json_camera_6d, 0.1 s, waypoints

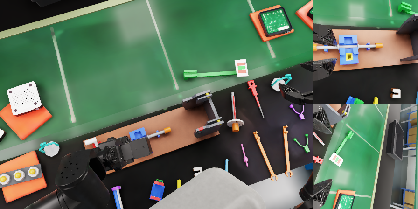R 383 -91 968, -55 -42 72, 76 -61 22, 92. L -85 140 1053, 28 1 96, 26 96 -8, 26. Camera 1142, 0 -29 -96
{"right": {"position": [0.383, -0.091, 0.968], "rotation": [-0.344, -0.671, -0.657, 0.762, -0.608, 0.223], "gripper": 0.092}, "left": {"position": [-0.085, 0.140, 1.053], "rotation": [0.924, -0.274, -0.267, 0.261, 0.962, -0.084], "gripper": 0.026}}

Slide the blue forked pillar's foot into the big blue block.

{"right": {"position": [0.383, -0.091, 0.968], "rotation": [-0.344, -0.671, -0.657, 0.762, -0.608, 0.223], "gripper": 0.092}, "left": {"position": [-0.074, 0.174, 1.058], "rotation": [0.876, -0.227, -0.424, 0.133, 0.961, -0.241], "gripper": 0.026}}
